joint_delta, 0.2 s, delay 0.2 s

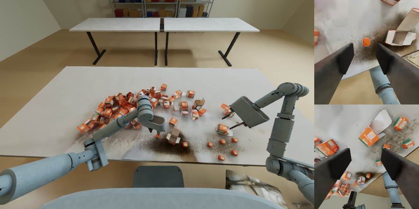R joints 142 -60 -79 -92 43 135 72, 461 -460 130, -3 26 -96, -94 -34 -6, 65. L joints -134 -101 154 -104 -27 116 -55, 414 19 102, -3 -14 -99, -38 -91 14, 48. Base. Camera 170 2 717, 60 1 -80, 0 -100 -1

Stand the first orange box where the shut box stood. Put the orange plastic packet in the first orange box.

R423451675461438481692499 L506494494500510506508499 B500500500
